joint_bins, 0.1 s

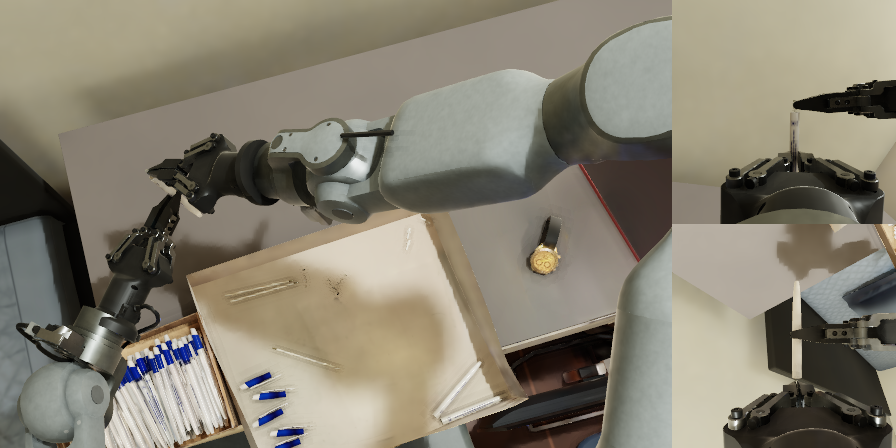R joints 49 66 -116 102 -66 -13 -4, 539 84 273, 45 69 -57, -80 59 8, 4. L joints 68 -70 -22 -95 -40 13 28, 519 73 222, 76 -65 -5, -54 -67 50, 9. Camera 152 -24 1248, 25 -8 -96, -32 -95 0

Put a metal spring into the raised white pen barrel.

128 128 128 128 128 128 128 46 128 128 128 128 128 128 128 0
